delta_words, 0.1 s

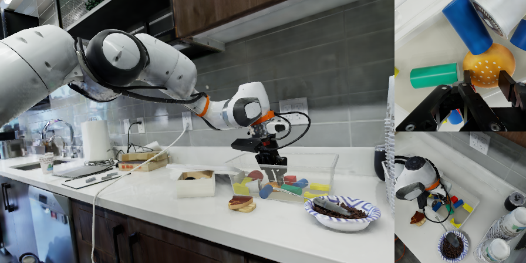R 250 243 784, 20 98 7, -37 0 93, 41. Camera 279, -1 6 100, 100 10 0

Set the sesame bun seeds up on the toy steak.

R left 8 up 1 away 3 cw 1 open 1
